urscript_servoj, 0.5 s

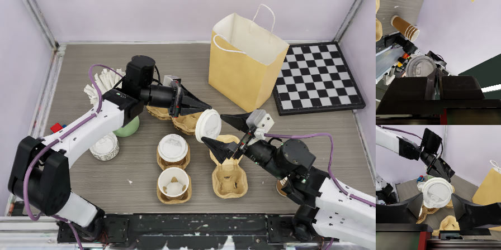R joints 52 44 23 30 -1 0, 195 -43 275, 59 80 15, 81 -59 0, 77. L joints -29 86 63 -4 57 -103, 250 -20 288, 1 -97 -24, 60 -19 78, 2. Camera -176 23 951, 49 0 -87, 0 -100 -1
servoj([0.9133, 0.7681, 0.4014, 0.5156, -0.0125, -0.0034]) # right
rq_move(28) # right
servoj([-0.5124, 1.5019, 1.0920, -0.0620, 0.9983, -1.7972]) # left
rq_move(249) # left

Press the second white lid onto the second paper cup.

servoj([0.9093, 0.7666, 0.3986, 0.5235, -0.0142, 0.0004]) # right
rq_move(34) # right
servoj([-0.5124, 1.5019, 1.0921, -0.0620, 0.9983, -1.7992]) # left
rq_move(179) # left
